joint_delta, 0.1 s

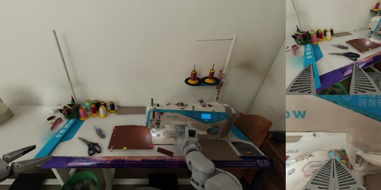R joints -93 -17 -14 -131 24 -34 -36, 407 -219 51, 91 -14 -39, -15 -99 0, 0. L joints 123 33 -55 -110 -35 17 -56, 230 489 109, 80 -37 -47, -42 -91 0, 119. Base. Camera -123 24 582, 89 0 -45, 0 -100 0

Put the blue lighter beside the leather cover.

R500502503502500501499501 L500500500500500500500501
